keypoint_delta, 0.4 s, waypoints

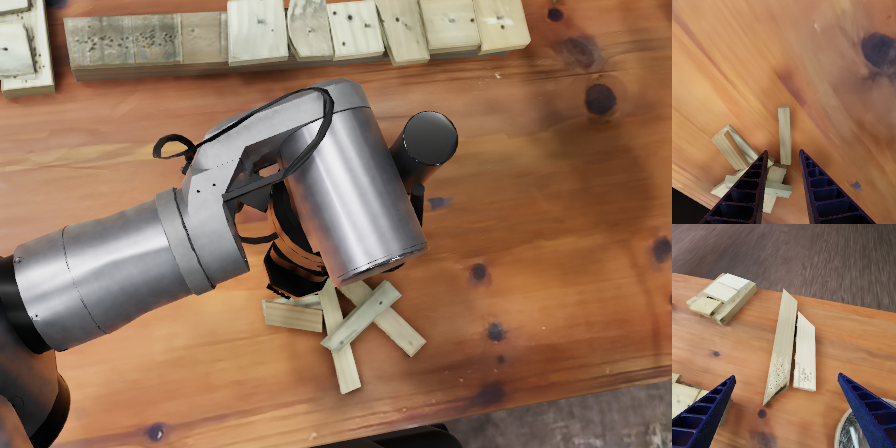R 422 656 418, -33 61 72, 91 -1 42, 103. L 107 800 102, 1 100 0, 44 0 90, 34. Camera 844, 16 98 15, 99 -16 0

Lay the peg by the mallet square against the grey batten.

L503501499498500502498500503
